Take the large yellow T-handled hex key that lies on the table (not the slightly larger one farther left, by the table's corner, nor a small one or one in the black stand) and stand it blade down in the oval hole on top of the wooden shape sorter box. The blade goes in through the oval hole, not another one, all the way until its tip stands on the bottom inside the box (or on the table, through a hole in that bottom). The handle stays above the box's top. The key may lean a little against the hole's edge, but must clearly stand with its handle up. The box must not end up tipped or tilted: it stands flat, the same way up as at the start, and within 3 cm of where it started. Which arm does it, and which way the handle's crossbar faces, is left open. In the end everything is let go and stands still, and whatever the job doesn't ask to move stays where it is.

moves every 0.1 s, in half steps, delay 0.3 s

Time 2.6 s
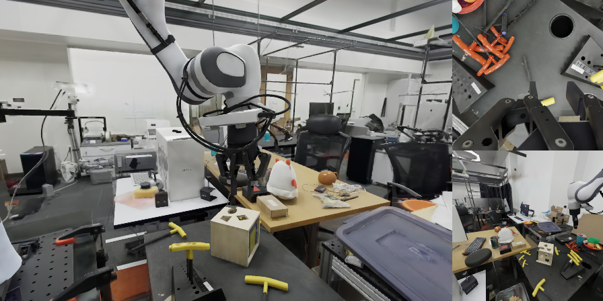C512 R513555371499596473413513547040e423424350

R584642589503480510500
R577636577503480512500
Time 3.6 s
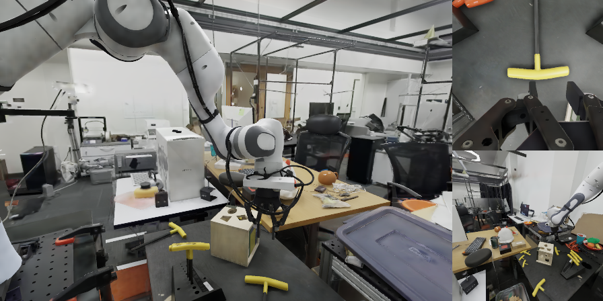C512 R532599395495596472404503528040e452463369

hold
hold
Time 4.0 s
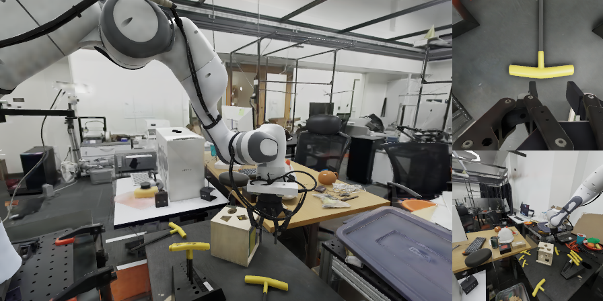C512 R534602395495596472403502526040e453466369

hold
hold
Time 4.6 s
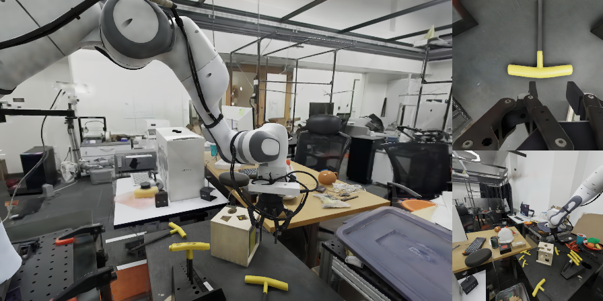C512 R534602395493596473403500525040e454467368

hold
hold
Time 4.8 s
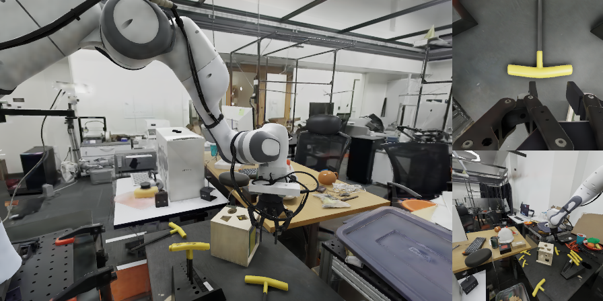C512 R534602395493596473403500525040e454467368

hold
R497526486
R493554472500498502500
R495556472
R497572468
R501580468
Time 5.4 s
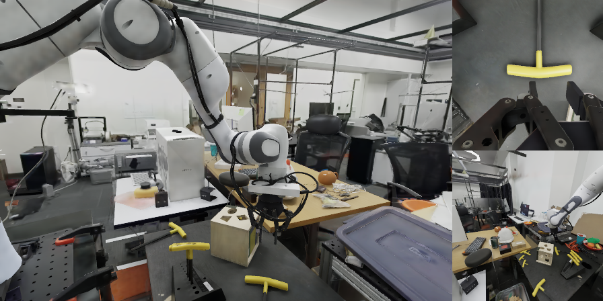C512 R533603395492596473403499525040e454467368

R503582470
R505584471
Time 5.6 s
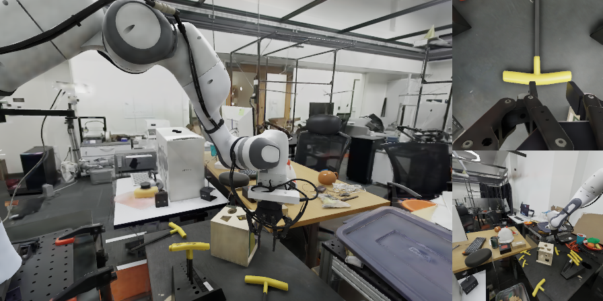C512 R532608392490596472403497525040e455470367

R510578475499496494500
R512568479499496494500
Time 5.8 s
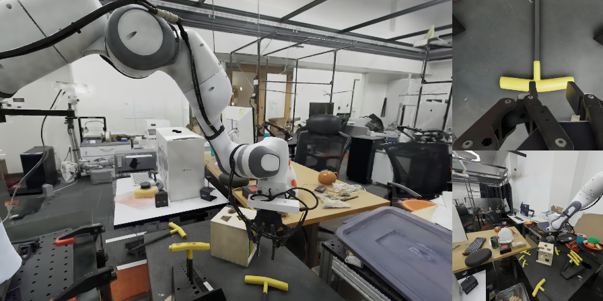C512 R531613390489596473403497526040e456472367

R515558485499496494500
R517546486499496494500
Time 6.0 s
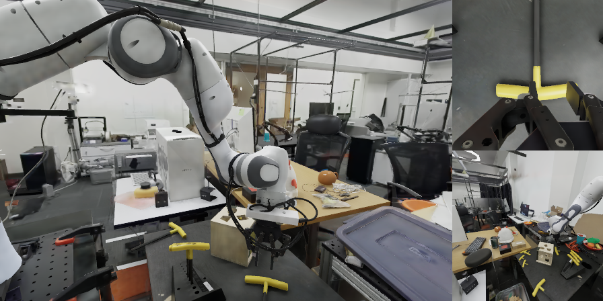C512 R530619387489596473404496526040e457476366

R517538490499496494500
R517530492499496492500
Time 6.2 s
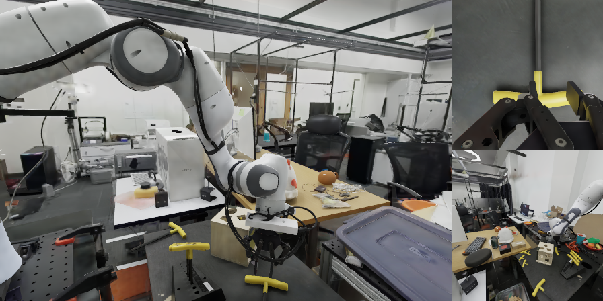C512 R529624386488596473404496526040e458479366

R517526492499496492500
R515524493499496492500
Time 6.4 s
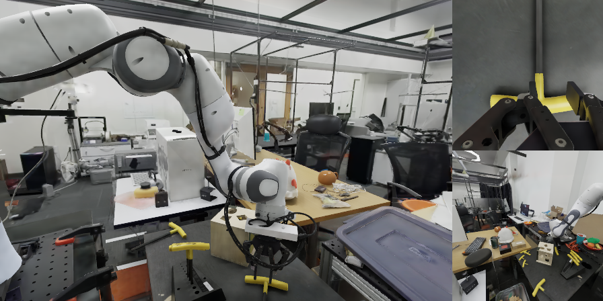C512 R529628385488596473404495526040e459482366

R515524493499496494500
R515524493499496494500
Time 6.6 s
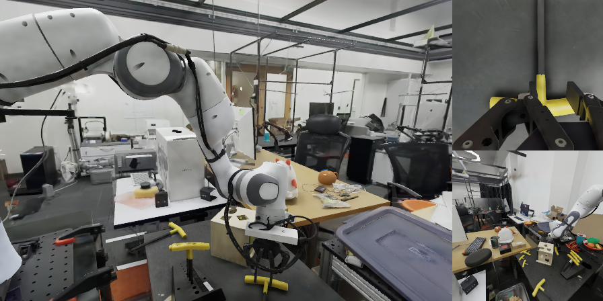C512 R529630385488596473404496526040e459484366

R515520493499496494500
R516514495499496494500
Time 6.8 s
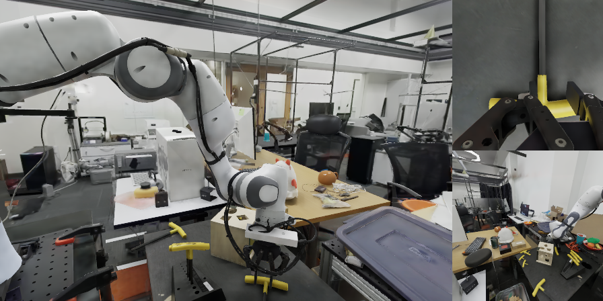C512 R529631385489596473404496526040e459485366

R516510495499496494500
R514506497499496494500
